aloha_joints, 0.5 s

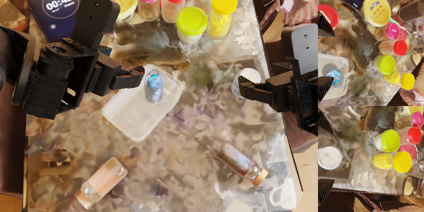R joints -7 -39 -4 -131 -109 80 -65, 416 -227 119, 63 16 -76, 26 -97 0, 73. L joints -71 50 -65 -120 119 56 52, 450 56 172, 48 -39 -79, -62 -78 0, 69. Camera 146 18 746, 33 -4 -94, -11 -99 0
[-1.241, 0.871, -1.142, -2.096, 2.080, 0.971, 0.901, 0.73, -0.124, -0.677, -0.074, -2.284, -1.901, 1.395, -1.137, 0.78]

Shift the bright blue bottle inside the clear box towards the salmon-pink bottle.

[-1.187, 0.808, -1.091, -2.179, 2.082, 0.991, 0.946, 0.72, -0.118, -0.760, -0.027, -2.298, -1.873, 1.310, -1.077, 0.78]
